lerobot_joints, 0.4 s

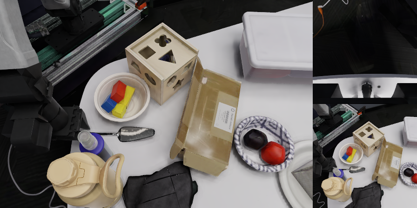R joints -43 117 69 -42 0 95, 287 -210 16, 1 0 -100, -66 75 0, 30. Camera 563 -229 582, -30 34 -89, 75 67 0
{"j1.pos": -43.5, "j2.pos": 116.6, "j3.pos": 68.9, "j4.pos": -41.8, "j5.pos": -0.2, "j6.pos": 95.2, "grip.pos": 40}

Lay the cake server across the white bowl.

{"j1.pos": -43.2, "j2.pos": 118.0, "j3.pos": 69.1, "j4.pos": -41.7, "j5.pos": -0.3, "j6.pos": 95.3, "grip.pos": 40}
